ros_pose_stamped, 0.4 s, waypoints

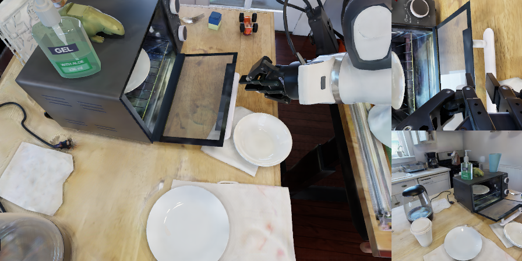R 407 -32 100, 65 -41 -64, -65 14 -75, 23. Camera 509 346 574, 2 -46 -89, -100 -7 1
pose: {position: {x: 0.4074, y: -0.0322, z: 0.0996}, orientation: {x: -0.525, y: 0.737, z: -0.392, w: 0.164}}
gripper: {position: 0.0229}

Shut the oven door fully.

pose: {position: {x: 0.3999, y: -0.0413, z: 0.0609}, orientation: {x: -0.535, y: 0.718, z: -0.417, w: 0.156}}
gripper: {position: 0.0225}
